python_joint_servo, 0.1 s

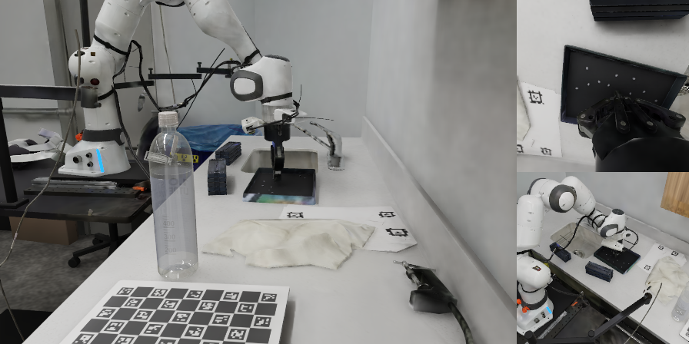R joints 8 29 -17 -122 16 150 -31, 565 -103 32, 0 -1 -100, -18 98 -1, 3. Camera 635 -1264 387, -10 95 -28, 99 11 -1
arm.servo_j([0.143, 0.506, -0.305, -2.121, 0.284, 2.618, -0.543])
arm.gripper.move(0.003)

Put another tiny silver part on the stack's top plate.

arm.servo_j([0.184, 0.294, -0.365, -2.313, 0.200, 2.598, -0.517])
arm.gripper.move(0.000)
